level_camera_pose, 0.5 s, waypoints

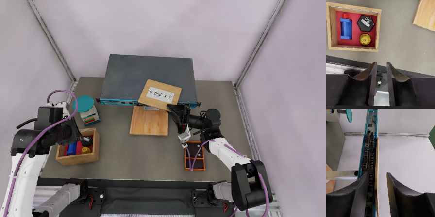R 43 662 451, -98 -5 18, 4 -100 -7, 35. L -335 692 330, -1 81 59, 95 -17 25, 19. Camera 964, 2 82 57, 100 -3 0
R511665363402495518504400493035 L416673333499581559595483525019

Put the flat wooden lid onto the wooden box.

R511667364402495520504400493034 L416673333499581559595483525018
